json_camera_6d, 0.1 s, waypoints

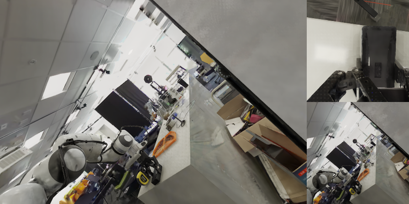R 21 441 823, 70 68 -21, -61 73 30, 49. Camera 383, -75 -65 -7
{"arm": {"position": [0.021, 0.441, 0.823], "rotation": [-0.358, 0.080, -0.930, -0.614, 0.730, 0.300], "gripper": 0.049}}

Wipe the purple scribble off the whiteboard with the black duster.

{"arm": {"position": [0.021, 0.443, 0.836], "rotation": [-0.327, 0.088, -0.941, -0.644, 0.708, 0.289], "gripper": 0.070}}
